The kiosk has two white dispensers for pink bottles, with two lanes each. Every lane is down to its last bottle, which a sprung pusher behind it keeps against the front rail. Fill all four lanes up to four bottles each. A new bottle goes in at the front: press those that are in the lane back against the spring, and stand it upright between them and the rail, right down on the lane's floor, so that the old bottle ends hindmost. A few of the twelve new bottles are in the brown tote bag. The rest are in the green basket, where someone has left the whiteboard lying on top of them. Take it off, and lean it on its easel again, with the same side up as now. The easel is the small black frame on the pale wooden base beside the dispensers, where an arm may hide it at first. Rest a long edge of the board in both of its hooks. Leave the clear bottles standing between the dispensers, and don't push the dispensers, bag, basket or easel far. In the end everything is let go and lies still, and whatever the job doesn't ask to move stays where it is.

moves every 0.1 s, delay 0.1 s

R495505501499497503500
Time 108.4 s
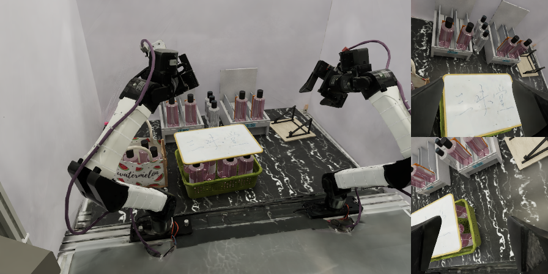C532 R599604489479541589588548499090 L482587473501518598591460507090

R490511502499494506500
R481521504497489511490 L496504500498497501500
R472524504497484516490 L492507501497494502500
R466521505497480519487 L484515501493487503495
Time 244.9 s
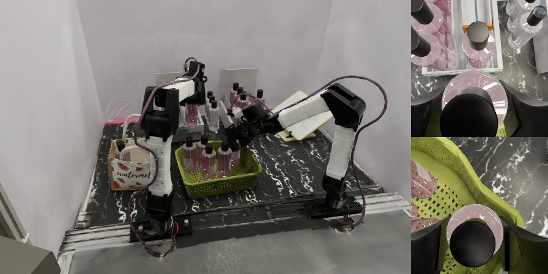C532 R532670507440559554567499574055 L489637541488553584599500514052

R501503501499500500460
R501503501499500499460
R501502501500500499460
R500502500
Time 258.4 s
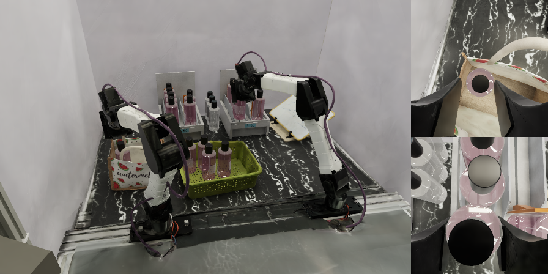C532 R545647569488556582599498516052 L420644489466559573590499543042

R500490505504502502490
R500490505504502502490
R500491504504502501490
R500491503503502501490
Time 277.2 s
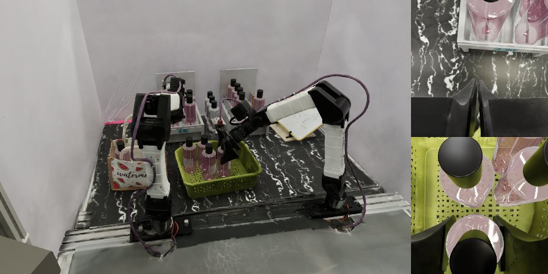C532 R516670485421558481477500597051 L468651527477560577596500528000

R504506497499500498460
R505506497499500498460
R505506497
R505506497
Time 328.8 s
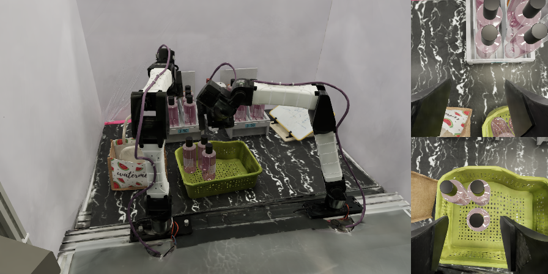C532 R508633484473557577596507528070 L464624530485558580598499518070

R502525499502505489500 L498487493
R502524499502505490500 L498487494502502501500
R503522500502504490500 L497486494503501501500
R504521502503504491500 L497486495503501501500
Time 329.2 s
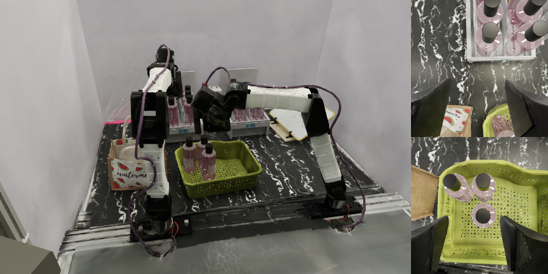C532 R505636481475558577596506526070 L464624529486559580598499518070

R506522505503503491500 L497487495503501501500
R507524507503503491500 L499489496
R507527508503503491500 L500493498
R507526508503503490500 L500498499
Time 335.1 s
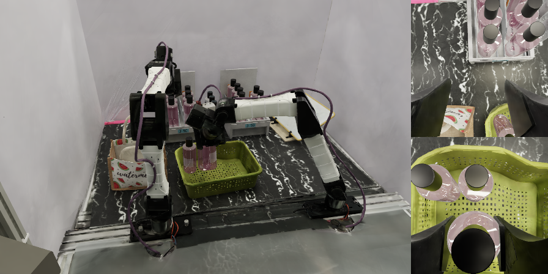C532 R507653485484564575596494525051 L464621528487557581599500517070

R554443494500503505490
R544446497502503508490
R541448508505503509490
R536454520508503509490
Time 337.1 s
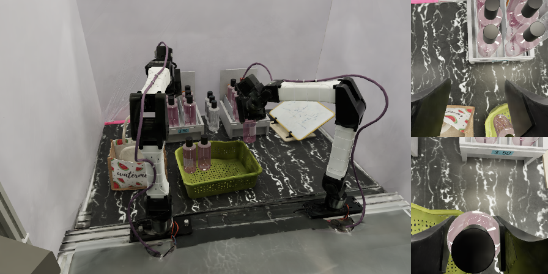C532 R549645520490561578598492519051 L464621528487557581599500517070

R514456530511499510490
R516456532511499509490
R514458532511498508490
R516458537511497508490
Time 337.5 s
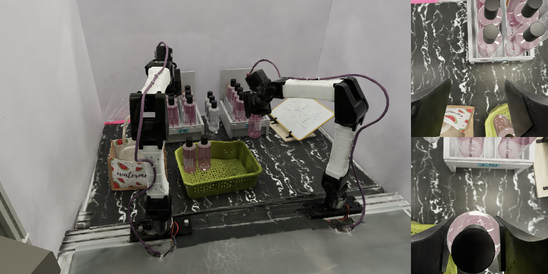C532 R556645529490562578598494518051 L464621528487557581599500517070

R511458533512498508490
R512460536512498508490
R508460536513498507490
R507459537513497508490
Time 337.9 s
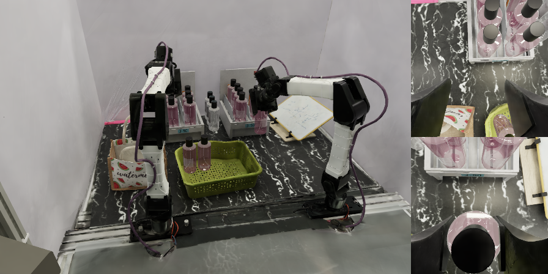C532 R564646537490563577598495517051 L464621528487556581599500517070

R505455534514498508490
R503453531515498508490
R499451528516498508490
R497452526516498508490
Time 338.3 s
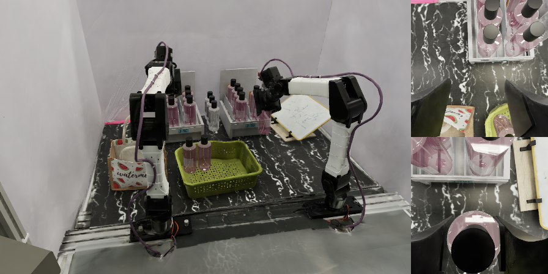C532 R570650544490565575598495517051 L464621528487556581599500517070

R496453524516498508490
R497453523516499507490
R496452521516499507490
R496453519516499506490
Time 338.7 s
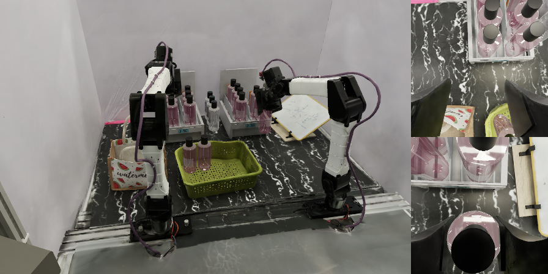C532 R571651547488564576598496519051 L464621528487556581599500517070

R495456518515499506490
R497458518515500506490
R497459517515500506490
R497459515514500506490
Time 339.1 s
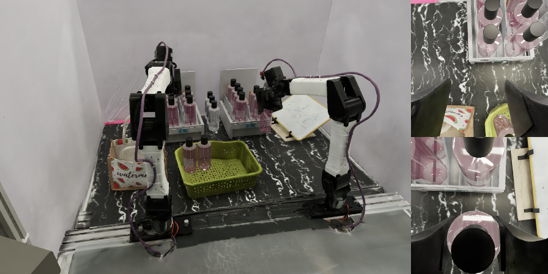C532 R572651549487563576598497519051 L464621528487556581599500517070

R495459513514500505490
R495460511513500505490
R494460510513500505490
R494460510513500505490
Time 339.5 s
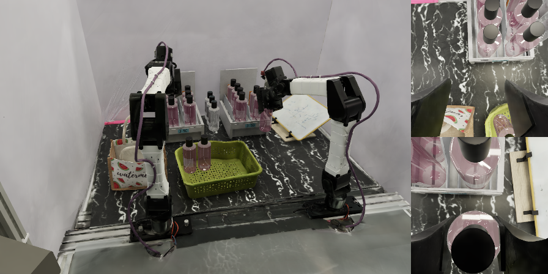C532 R573650550487562577598497519051 L464621528487556581599500517070

R495462510513500505490
R496464508511500504490
R498468505509500503490
R499473503507501503490
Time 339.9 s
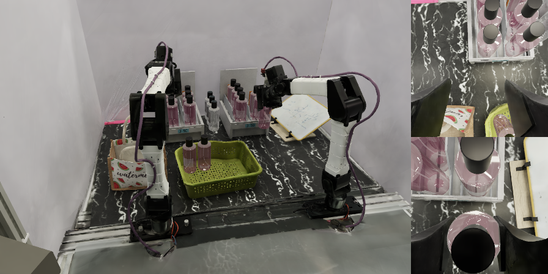C532 R572647552485558580598498519051 L464621528487556581599500517070

R500481503505501502490
R501492502
R502502501
R501506499
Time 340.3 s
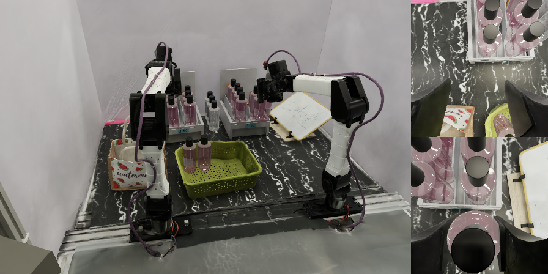C532 R571639553484551584598500519051 L464621528487556581599500517070

R501507499
R500507499
R501506499
R501506499
R501506499
R500506499
R500506499
R500506499
R500505499
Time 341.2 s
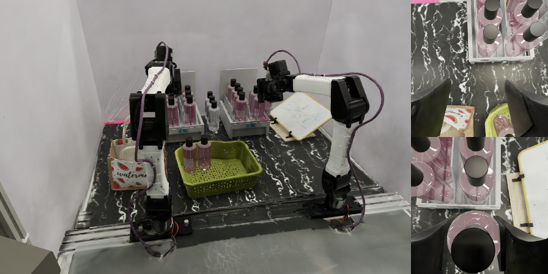C532 R572639553484552584598499519051 L464621528487556581599500517070

R500505500
R500504500
R500504500
R499503500
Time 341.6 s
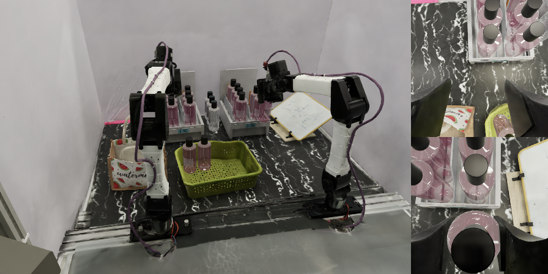C532 R572640553485552584598499519051 L464621528487556581599500517070

R499503500
R500502500
hold
hold
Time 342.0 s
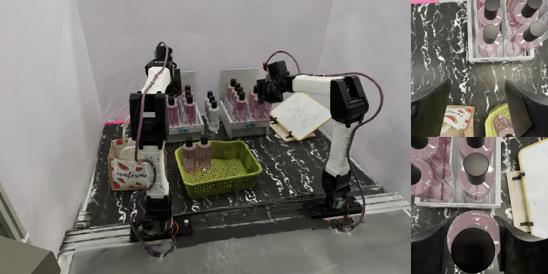C532 R572640553485553584598499519051 L464621528487556581599500517070

hold
R498499504501500500490
R498497508502500500490
R496494515504501501490
R495488523506501502490
R494484527507501502490
R495481529508502502490
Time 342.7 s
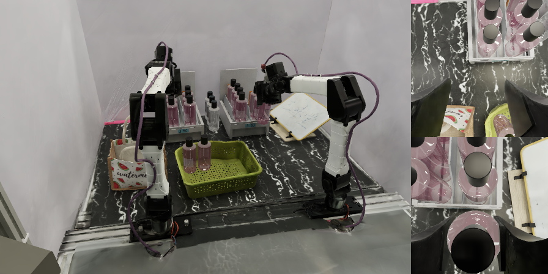C532 R571643555485554583598499518051 L464621528487556581599500517070

R498483529508502502490
R499486528507502502490
R499488529506502501490
R499488533507502502490
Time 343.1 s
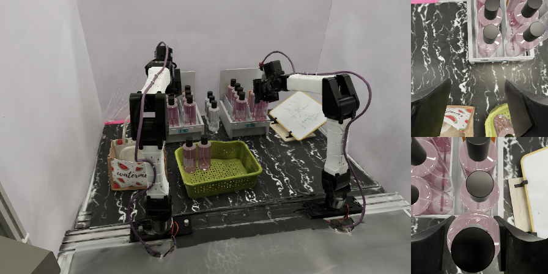C532 R569643560486554583598499518051 L464621528487556581599500517070

R498487535507502502490
R498487532507502502490
R499485528508502502490
R499485525508501502490
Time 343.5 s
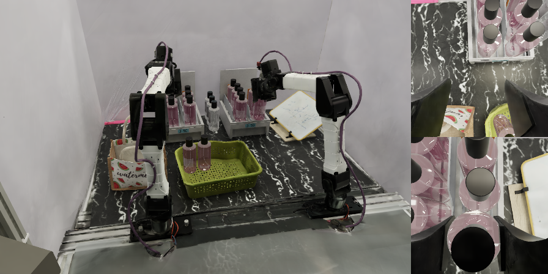C532 R568644566487554583599498517051 L464621528487556581599500517070

R499484522508501502490
R498483524508501502490
R498483523508501503490
R498483523508501503490
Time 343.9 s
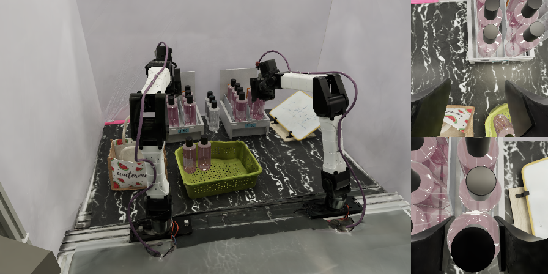C532 R567645569487554583599498516051 L464621528487556581599500517070

R498483522508501503490
R499482520508501503490
R500482518508501503490
R501482516508501503490
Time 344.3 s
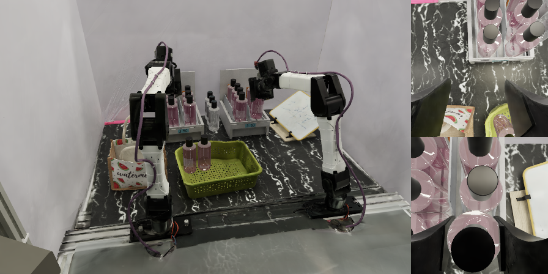C532 R566646571487554583599498516051 L464621528487556581599500517070

R501481515508501503490
R501481515508501503490
R501482514507501502490
R500482512507501502490
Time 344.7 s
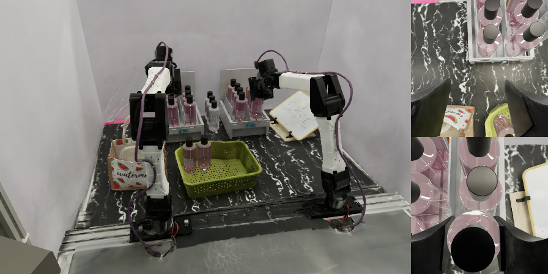C532 R567646572488554583599498516051 L464621528487556581599500517070

R499483510507500502490
R498484507506500502490
R498485506506500502490
R498485506506500502490
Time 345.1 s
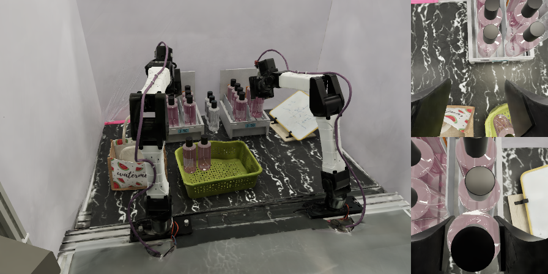C532 R567645574488553584599498516051 L464621528487556581599500517070

R498487505505500502490
R498489503504500502490
R498490502503500502490
R498491502503500502490
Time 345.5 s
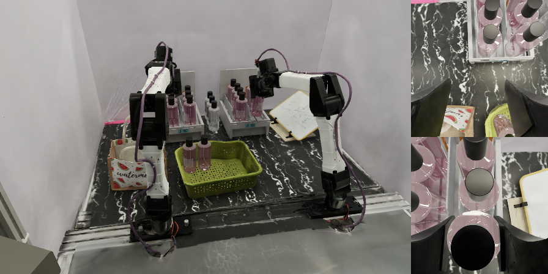C532 R567644575488551585599498516051 L464621528487556581599500517070

R498491502503500502490
R498491502503500502490
R498491502503500502490
R498491502503500502490
R498491502503500502490
R499491502503500502490
R498491502503500501490
R498492502503500501490
R498492502503500501490
R499492502
R499493501
R499493502
R499493501
R499493501
R499494501
R499496501
R499499501
R499502501
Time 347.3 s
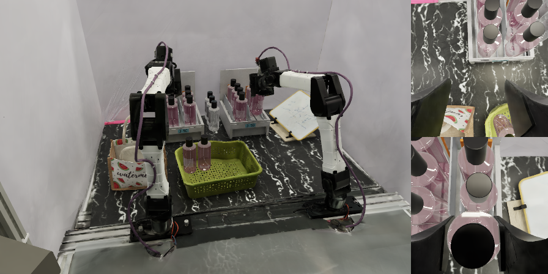C532 R567641575487549586599499515051 L464621528487556581599500517070

R499503501
R499503501
R499502501
R499502501
R499503501
R499502501
R499502501
R499505501
R499508501
R499514501
R499520501
R500526501
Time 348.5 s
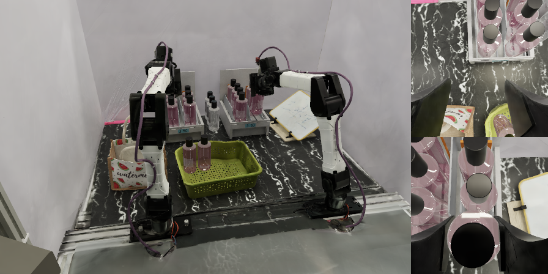C532 R567641575487548587599499515051 L464621528487556581599500516070

R500532499
R501531497496499499490
R501534495495499498490
R501536494494499498490
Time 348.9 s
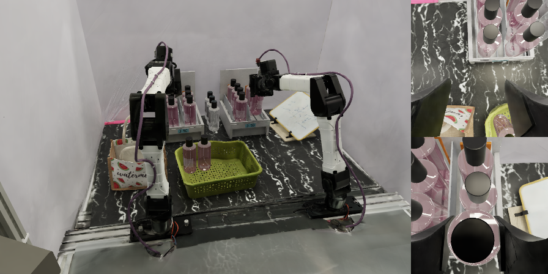C532 R567642577487543589599500514051 L464621528487556581599500516070

R500539493493499498490
R501537492492499497490
R502536489493499497490
R502537486493499497490
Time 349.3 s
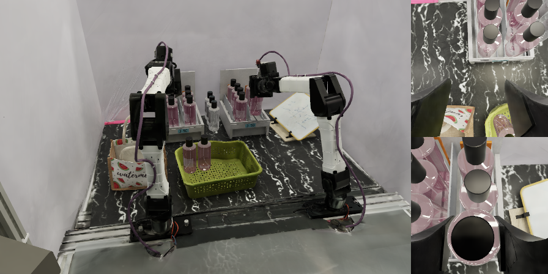C532 R566643578487541590599500514051 L464621528487556581599500516070

R503537485493499497490
R504533484493499497490
R504528482493498497490
R503526482493498496490
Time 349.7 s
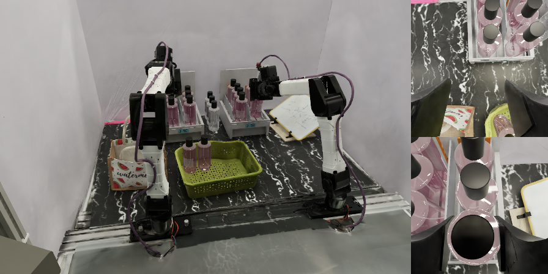C532 R567646577487539591599501514051 L464621528487556581599500516070

R503525484492498496490
R502525485491498496490
R502526486491498496490
R502526486491498496490
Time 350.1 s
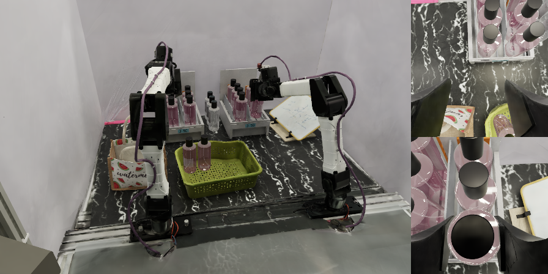C532 R567646576487538592599501514051 L464621528487556581599500516070

R501526486491498496490
R501525487491498496490
R501522489492498496490
R500519491493498497490
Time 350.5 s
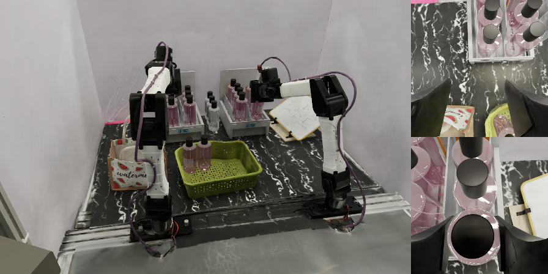C532 R568648575487540591599501514051 L464621528487556581599500516070

R500516492494499497490
R500512494495499498490
R499507496497499499490
R499507497497499499490
